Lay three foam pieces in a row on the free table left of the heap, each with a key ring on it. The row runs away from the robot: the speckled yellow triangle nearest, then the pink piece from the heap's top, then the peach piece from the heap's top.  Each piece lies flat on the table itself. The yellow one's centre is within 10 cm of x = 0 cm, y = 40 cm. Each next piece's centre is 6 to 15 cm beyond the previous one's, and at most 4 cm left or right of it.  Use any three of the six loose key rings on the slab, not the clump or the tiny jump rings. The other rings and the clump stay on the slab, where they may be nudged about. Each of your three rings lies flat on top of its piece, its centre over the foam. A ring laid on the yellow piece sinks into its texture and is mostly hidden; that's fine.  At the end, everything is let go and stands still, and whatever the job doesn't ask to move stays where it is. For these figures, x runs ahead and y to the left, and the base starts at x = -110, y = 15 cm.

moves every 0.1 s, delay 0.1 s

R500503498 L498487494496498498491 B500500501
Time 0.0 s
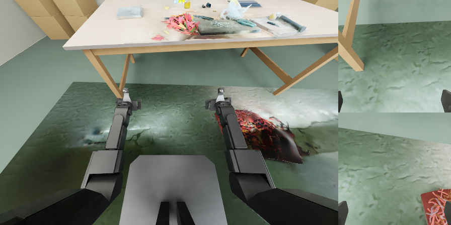C559 R579630352511554583599483498099e582607235 L438631353490554584599512503099e434607236

R498505496 L495474488492496497491
R497508494 L494456489494495496494
R498509493 L494465493498495497500
R498509493 L494465495498495498490
R498509494 L494465490493495496490
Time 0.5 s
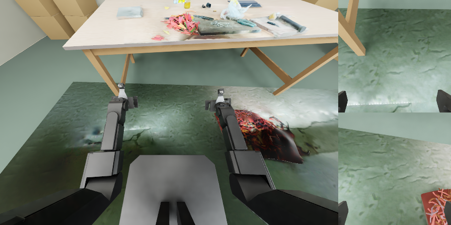C559 R579631351511553584598483498099e582607234 L437622347488567573599509507087e434607236

R498511492 L493454492495495496495
R498510493 L494462498500496497500
R498511493 L494465496499496498490
R498511493 L493468488493494496490
R498513492 L492456490494494496494
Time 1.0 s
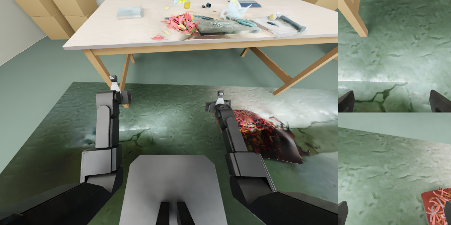C559 R579633350511553584598483498099e582607232 L435608339488580559599504515068e429604242

R498512492 L493463497499496498500
R498511493 L491465496499496499490
R498511493 L490468487492494497490
R498512492 L479462479486497507495e332327568
R498512493 L482472476486496504500e391355554
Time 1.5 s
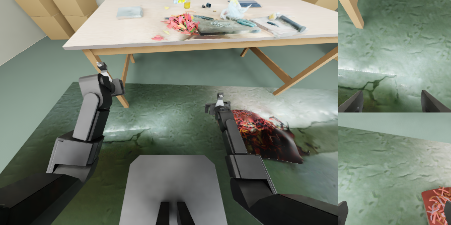C559 R579636347511553584598483498099e582607230 L436590341493582557598494520057e405583255

R498511493 L478478466483493503490e427365541
R498511493 L472475465483492504490e451379528
R497513491 L476459476488493503494
R498512492 L490467490496498502500
R497511493 L499477490495498498500
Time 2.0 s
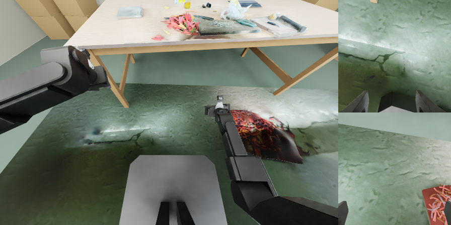C559 R579638346511553584598483498099e582607228 L429577331489592538595499530047e380537271

R497511493 L497479482489496497500
R497513492 L489458489494495499500
R497512492 L490469493497496500500
R497512492 L492477490495497499500
R497511492 L494476484490496497500
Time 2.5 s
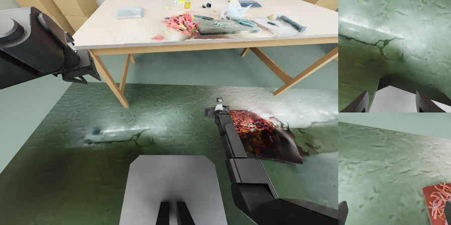C559 R579640344511553584598483498099e582607226 L429566323495598519594498535047e378515271

R497513492 L489462489494494498500
R497512493 L491471493497495499500
R497511493 L491481494496495500500
R497509494 L492486492494495499500
R497510493 L490481497497495499500
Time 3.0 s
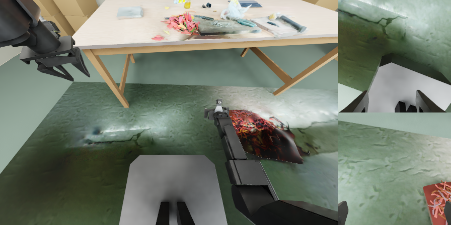C559 R579642342511553584599483498099e582607225 L427553317497600508592500540047e378500268

R498509494 L492485497497495498500
R498509494 L492489497498495499500
R498508495 L493491498498496500500
R498508496 L494493498498497500500
R498508496 L495493499498497499500
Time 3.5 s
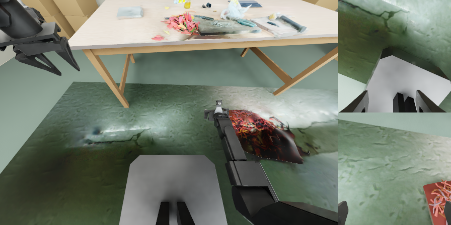C559 R579643341511553584599483498099e582607224 L426547315499600503590500543047e379492264

R497508495 L496493499498497499500
R497507495 L495492499499497500500
R497507495 L496495500e503486494
R497506496 L497498501e503489496
R498506497 L496497504
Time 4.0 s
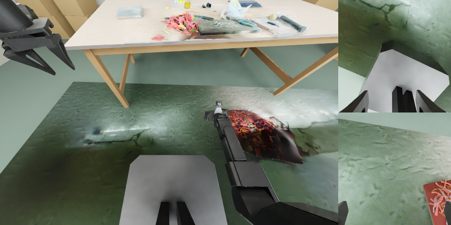C559 R579644341511553584599483498099e582607224 L425545313501600500589500545047e379488262

R498505497 L499499504
R499503498 L499499503
R499502499 L499499503
hold
hold
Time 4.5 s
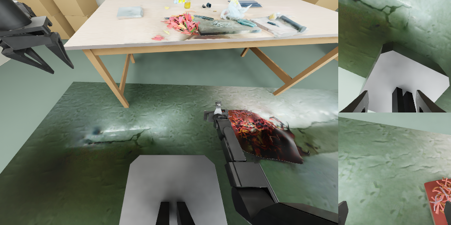C559 R579645340511554583599483498099e582608224 L425545314500600500589500546047e380487263

hold
B505499499
B509497498
B514496498
B517494498
B519493497
B519493497
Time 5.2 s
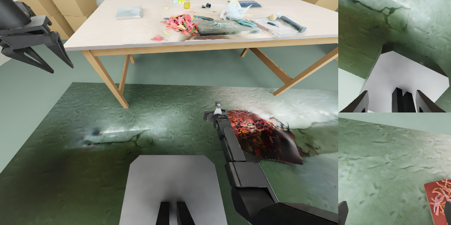C560 R573644339510554583599483499099e577606223 L420543312500600500588500547047e375485260

B520493497
B520493497
B520493497
B519493497
B519492497
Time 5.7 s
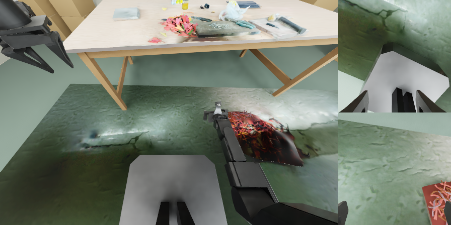C560 R578643340511554583599483498099e581606223 L424543314500600500589500546047e379485262

B519492497
B519492497
B519493497
B519493497
B519493497
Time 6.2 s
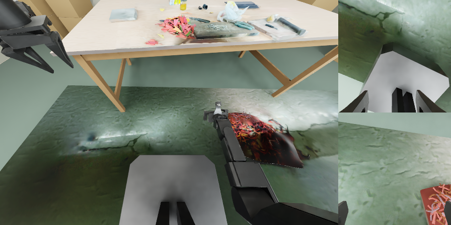C559 R579645339511554583599483498099e581608222 L425545314500600500589500546047e380487262

B519493497
B520493497
B520493497
B520493497
B519493497
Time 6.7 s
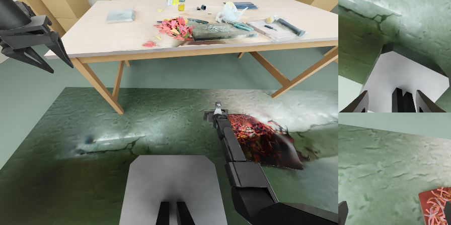C560 R581646341510554583599483499099e586608225 L428545314500600500588500547047e384487261

B519493497
B519493497
B519493497
B519492497
B520492497
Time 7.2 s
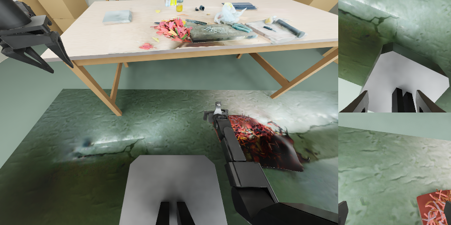C559 R579643338511554583599483498099e582605222 L425542313500600500589500546047e380484261

B520492497
B520493497
B519493497
B519493497
B519493497
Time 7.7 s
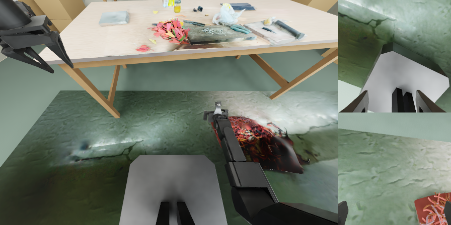C560 R577643338511554583599483498099e579606221 L423543313500600500589500546047e378485261

B519493497
B519493497
B520493497
B520493497
B520493497
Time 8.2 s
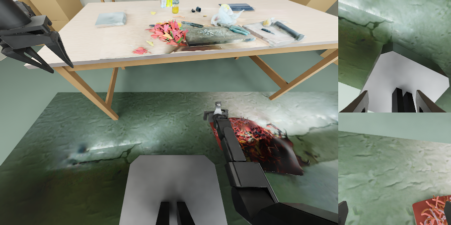C560 R576644338510554583599483498099e579606221 L422543312500600500589500546047e378485259

B519493497
B519492497
B519492497
B519492497
B519493496
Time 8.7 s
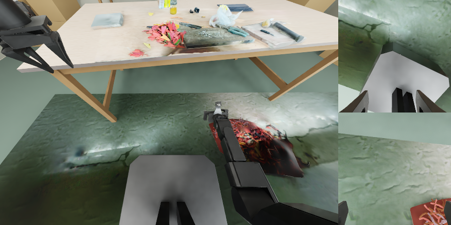C560 R578644341510554583599483499099e582606224 L425543313500600500588500547047e380485260

B520493497
B520493497
B520493497
B519493497
B519493497
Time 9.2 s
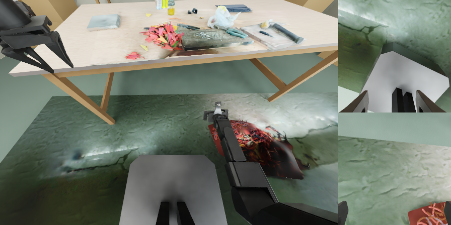C560 R578645338510554583599483499099e581607222 L424544312500600500588500547047e380486259

B519493497
B519493497
B519493497
B519493497
B519493497
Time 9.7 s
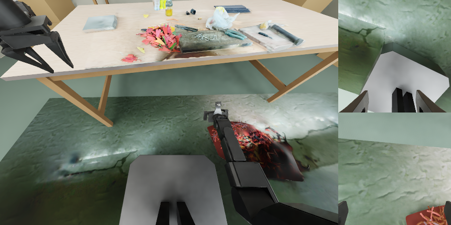C560 R577643338510554583599483499099e580605222 L423542312500600500589500546047e379484260

B520493497
B520492497
B520492497
B520492497
B519493497
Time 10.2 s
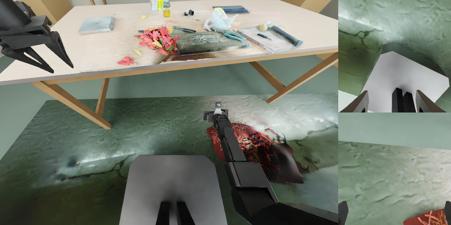C560 R579643338510554583599483498099e582605222 L425542312500600500589500546047e380484260

B519493497
B519493497
B519493497
B520493497
B520493497
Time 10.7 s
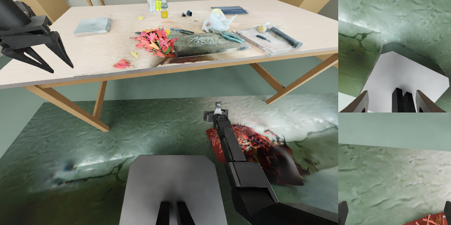C560 R579645337510554583599483499099e583608220 L425545309500600500588500547047e381487257

B520493497
B519493497
B519493497
B519493496
B519493497
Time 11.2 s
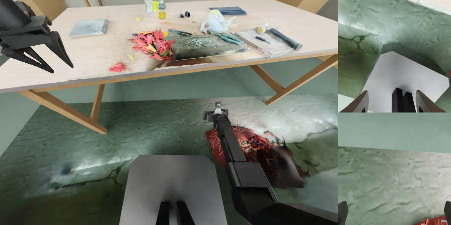C560 R572646339510554583599483499099e575608223 L418546312500600500588500547047e374488260

B520493497
B520492497
B520492497
B520492497
B519493497
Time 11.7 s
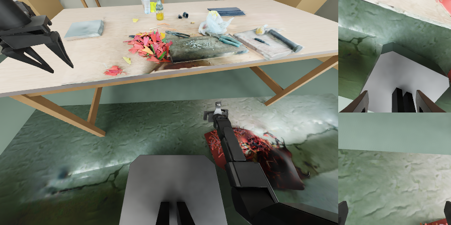C559 R577644340510554583599483499099e581606223 L424544313500600500588500547047e380486260

B519493497
B519493497
B519493497
B519493497
B519493497
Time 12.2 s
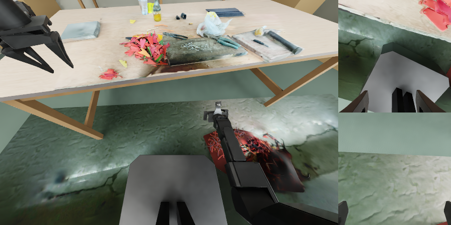C560 R577639338511554583599483498099e579602222 L423539313500600500589500546047e378481261

B520493497
B520493497
B520493497
B520493497
B519493497
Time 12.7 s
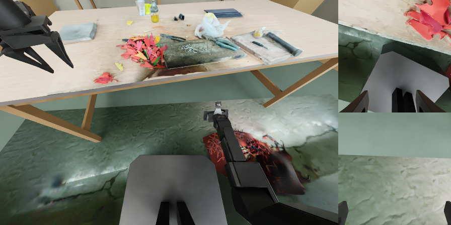C560 R582644342510554583599483499099e585607225 L428544315500600500588500547047e384486262

B519493497
B519493497
B519493497
B519493497
B520492497
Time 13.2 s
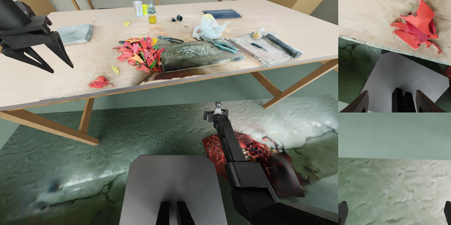C560 R575643339510554583599483499099e578606222 L421543312500600500589500546047e376485260

B520492497
B520492497
B520493497
B519493497
B519493497
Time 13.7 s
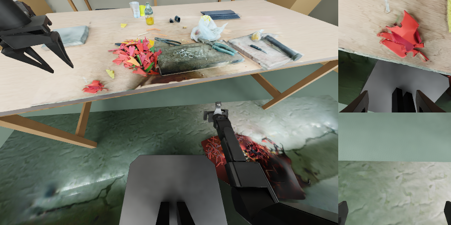C560 R577643338510554583599483499099e581605222 L423542311500600500588500547047e379484258

B519493497
B519493497
B519493497
B520493497
B520493497
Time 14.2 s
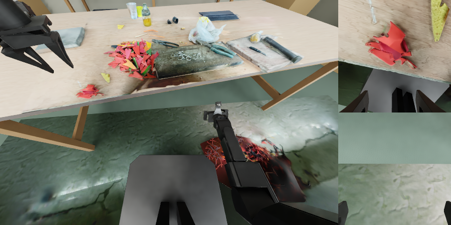C559 R580643339510554583599483499099e583605222 L426543313500600500589500546047e381484260

B520493497
B520493497
B519493497
B519493497
B519493497
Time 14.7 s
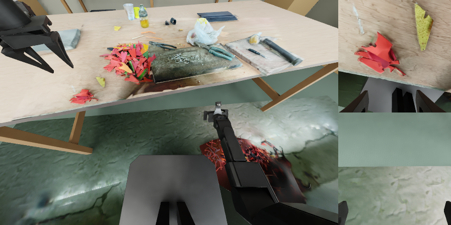C560 R577645340510554583599483499099e581607224 L424545314500600500588500547047e379487261

B519493497
B519493497
B520493497
B520493497
B520493497
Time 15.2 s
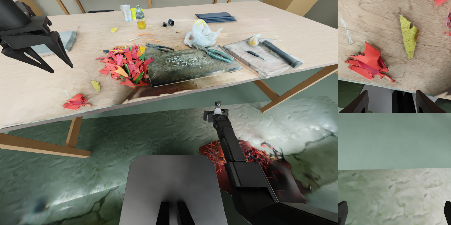C560 R581643341510554583599483499099e584605225 L427542315500600500589500546047e383484262

B520492497
B519492497
B519492497
B519493497
B515495498
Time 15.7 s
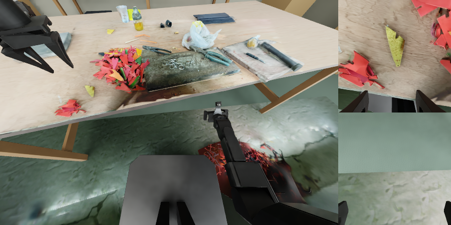C560 R579643339510554583599483499099e582606222 L425543312500600500588500547047e381485259

B510496498
B506498499
hold
hold
hold
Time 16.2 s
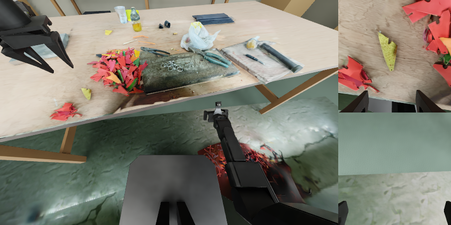C559 R580643338510554583599483499099e583605222 L426542312500600500589500546047e381485260

hold
L498514500
L497524501499500499500
L497531498497501498500
L497519497
L498513498e498504498
L499513500e499503499
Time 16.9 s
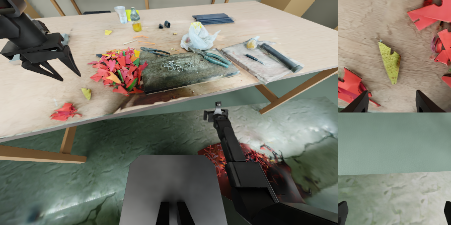C559 R580643338510554583599483499099e583605222 L425552313500600500589499545047e380490262

L496513500
L496512499
L497513498
L497512498
L498510499
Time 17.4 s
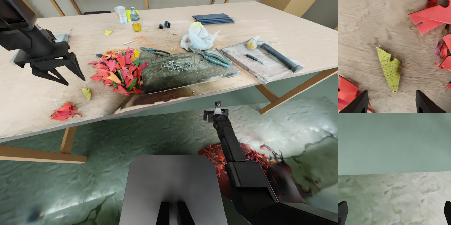C559 R580643338510554583599483499099e583605222 L424556313499600501589501545047e380492262

L498510499
L498509499
L498506499
L498503499
L498502499
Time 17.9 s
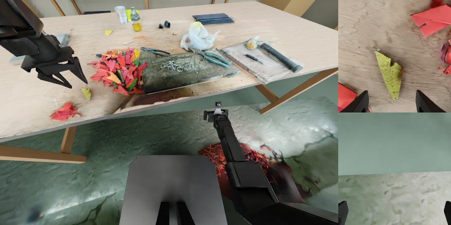C559 R580643338510554583599483499099e583605222 L424559313499600500590501544047e379493262

L498502499
L498502499
L499502499
hold
hold
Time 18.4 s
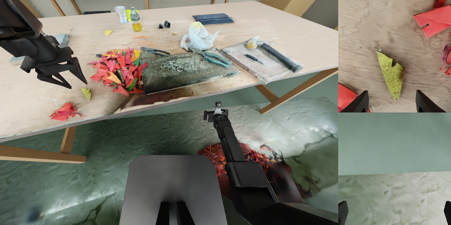C559 R580643338510554583599483499099e583605222 L424559313500600500589500545047e379494262

hold
L500509500
L500516501
L500519500
L500514500
L500510501
